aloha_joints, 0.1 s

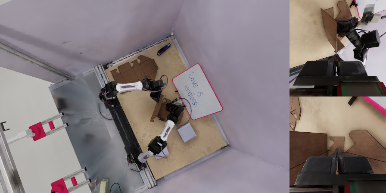R joints 26 135 101 -21 -28 0, 454 3 21, 25 65 -72, 62 -68 -39, 0. L joints -18 105 88 -44 30 -63, 373 66 176, 23 -60 -76, 53 -58 62, 2. Camera 236 43 1490, 4 8 -100, 89 -45 0
[-0.313, 1.837, 1.543, -0.774, 0.524, -1.105, 0.02, 0.447, 2.348, 1.757, -0.358, -0.487, -0.004, 0.00]

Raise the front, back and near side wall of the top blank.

[-0.332, 1.896, 1.605, -0.778, 0.527, -1.120, 0.00, 0.447, 2.349, 1.753, -0.375, -0.469, -0.006, 0.00]
